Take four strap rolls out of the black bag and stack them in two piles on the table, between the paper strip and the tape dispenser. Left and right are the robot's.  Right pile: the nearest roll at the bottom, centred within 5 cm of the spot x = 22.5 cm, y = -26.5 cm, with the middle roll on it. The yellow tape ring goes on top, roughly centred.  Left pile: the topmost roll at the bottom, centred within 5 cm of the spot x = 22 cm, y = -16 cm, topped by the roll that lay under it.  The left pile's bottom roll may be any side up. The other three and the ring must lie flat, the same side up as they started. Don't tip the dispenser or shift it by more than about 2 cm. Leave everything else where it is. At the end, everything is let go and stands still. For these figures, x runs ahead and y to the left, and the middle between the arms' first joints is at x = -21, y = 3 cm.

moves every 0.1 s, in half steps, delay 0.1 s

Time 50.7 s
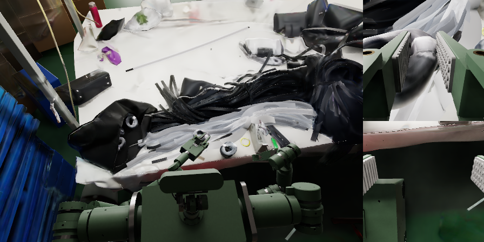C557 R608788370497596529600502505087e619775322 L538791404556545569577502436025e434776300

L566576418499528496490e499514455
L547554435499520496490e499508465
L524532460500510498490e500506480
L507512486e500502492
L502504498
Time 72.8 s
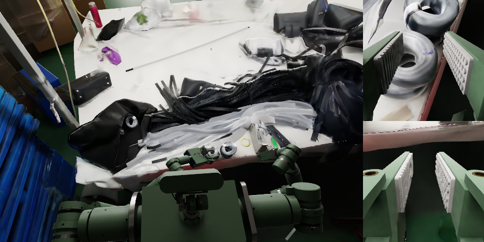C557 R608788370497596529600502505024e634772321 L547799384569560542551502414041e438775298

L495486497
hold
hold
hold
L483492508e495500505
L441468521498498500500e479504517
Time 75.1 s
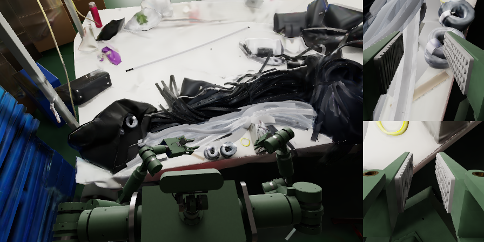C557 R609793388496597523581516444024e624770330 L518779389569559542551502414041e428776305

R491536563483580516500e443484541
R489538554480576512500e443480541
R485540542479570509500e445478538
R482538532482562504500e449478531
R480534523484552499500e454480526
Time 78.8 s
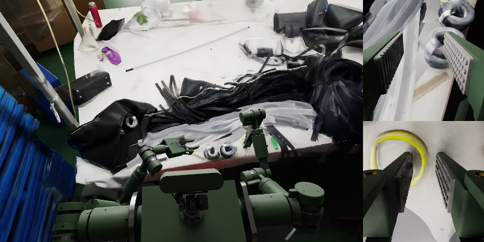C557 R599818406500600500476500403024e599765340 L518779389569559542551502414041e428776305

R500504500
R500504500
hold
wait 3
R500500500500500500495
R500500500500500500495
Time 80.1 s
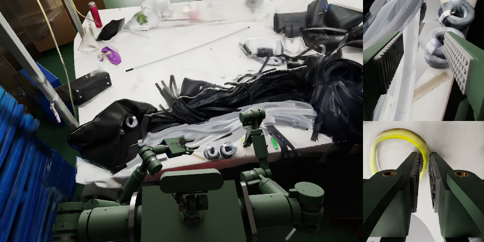C557 R599819406500600499476500403009e599765340 L518779389569559542551502414041e428776305

R500500500500500500495
R500500500500500500495
R500500500500500500495
R500500500500500500495
R500490500500500500505
R500478500
R500474502
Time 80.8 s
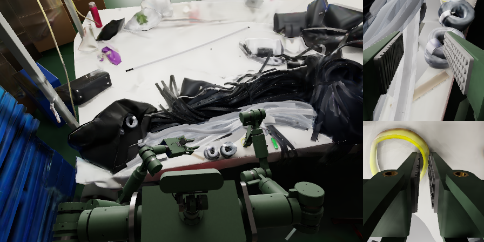C557 R599818405500600499476499403008e598765340 L518779389569559542551502414041e428776305

R500474502
R498474500
R498474500
R500472502
R500472502
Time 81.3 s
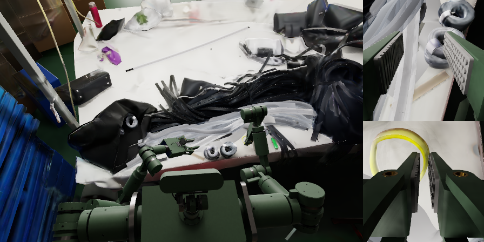C557 R600811405500600499476499403008e598763343 L518779389569559542551502414041e428776305

R498474500
R498474500
R498474502
R500474502
R500474502
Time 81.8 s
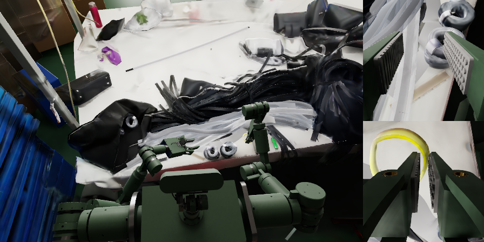C557 R599804406500600499476499403008e598760346 L518779389569559542551502414041e428776305

R498474502
R498484500
R500496500
hold
hold
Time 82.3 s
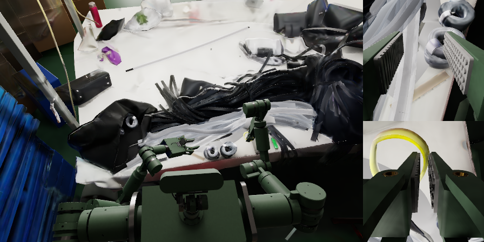C557 R599800406500600499476500403008e595758346 L518779389569559542551502414041e428776305

R459504482e472508486
R370506436500500498500e412522453
R306500399e373524425
R340494412e395512432
R428496458e454504467
R486500491
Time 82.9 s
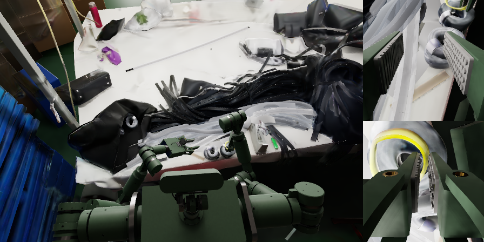C557 R568800389501600499476500403008e577762335 L518779389569559542551502414041e428776305

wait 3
R500502500
R500506498
R500506498
R500506498
R500506500
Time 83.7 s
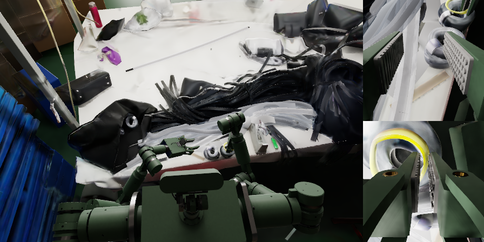C557 R567801388501600499476499403008e576762334 L518779389569559542551502414041e428776305

R502506500e515506501
R502504500e515506501
R502504500
R500504500
R500506500
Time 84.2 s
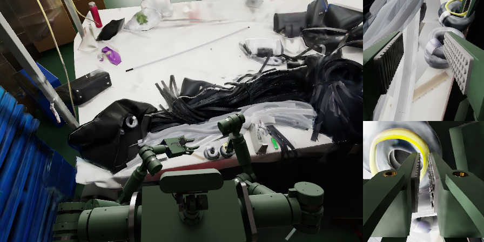C557 R567802388501600499476500403008e578763334 L518779389569559542551502414041e428776305

R500506500
R500506500
R500504500
R500504498
R500506500e515506501
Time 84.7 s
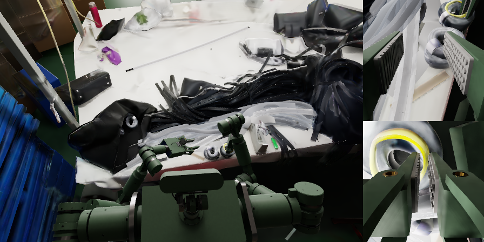C557 R567803388501600499476499403008e578764333 L518779389569559542551502414041e428776305

R500504500e515506501
hold
hold
hold
hold
R500500500500500502519
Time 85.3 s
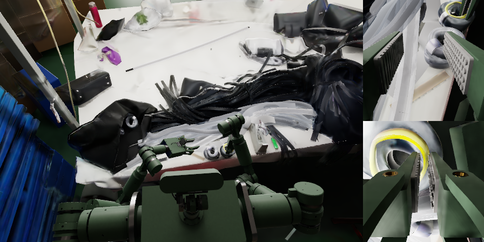C557 R567804388501600499476500403008e580764333 L518779389569559542551502414041e428776305

R500500500500500502519
R500500500500500500516
hold
hold
hold
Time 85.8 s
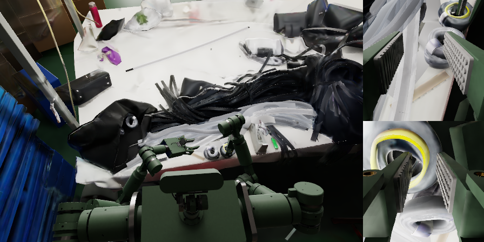C557 R567804388501600499476500403025e580764334 L518779389569559542551502414041e428776305

hold
R502490500
R502478500
R500472502
R500472502
R500472500
R500472500
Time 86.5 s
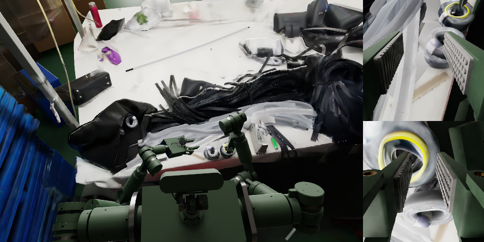C557 R568798388501600499476499403025e579762336 L518779389569559542551502414041e428776305

R500484500
R498496502
hold
hold
hold
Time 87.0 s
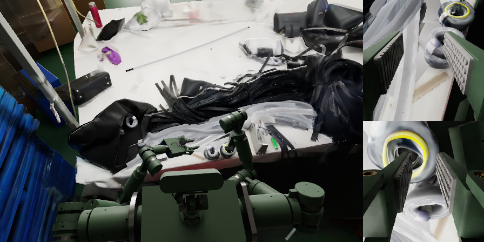C557 R568795388501600499476500403025e579760338 L518779389569559542551502414041e428776305

hold
R538482498e517498513
R605448494e551492536
R615442494e558488541
R557472500e531492520
R511494502
hold
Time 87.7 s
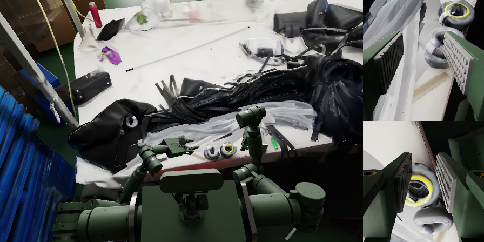C557 R585786387500600499476499403025e587759344 L518779389569559542551502414041e428776305

hold
hold
hold
hold
hold
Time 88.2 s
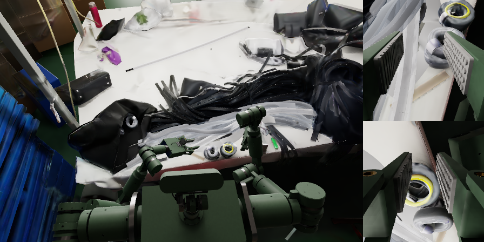C557 R585786387500600499476500403025e587759344 L518779389569559542551502414041e428776305

hold
hold
hold
hold
hold
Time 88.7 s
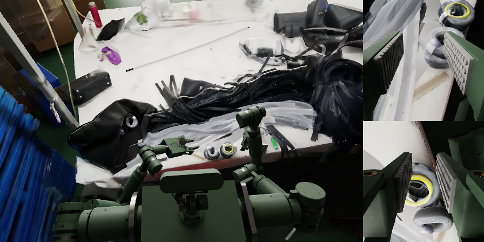C557 R585786387500600499476500403025e587759344 L518779389569559542551502414041e428776305

hold
hold
hold
hold
hold
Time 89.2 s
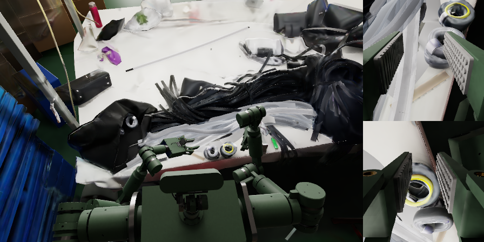C557 R585786387500600499476500403025e587759344 L518779389569559542551502414041e428776305

done
